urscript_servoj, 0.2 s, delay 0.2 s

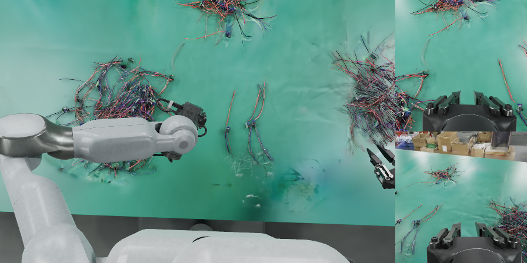R joints 69 -66 -91 115 23 -26 -60, 300 -454 271, 76 30 -57, 36 -93 -2, 30. L joints 1 -56 72 -105 -103 18 -61, 443 32 110, 52 -13 -85, -35 -93 -7, 26. Camera 145 17 1244, 19 1 -98, 4 -100 0
servoj([1.1965, -1.1543, -1.5901, 2.0145, 0.4030, -0.4528, -1.0542]) # right
rq_move(169) # right
servoj([0.0171, -0.9697, 1.2626, -1.8298, -1.7966, 0.3133, -1.0676]) # left
rq_move(180) # left

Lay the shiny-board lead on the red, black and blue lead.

servoj([-0.1946, -0.6222, 1.5294, -1.8654, -1.5780, 0.3259, -0.6501]) # left
rq_move(177) # left
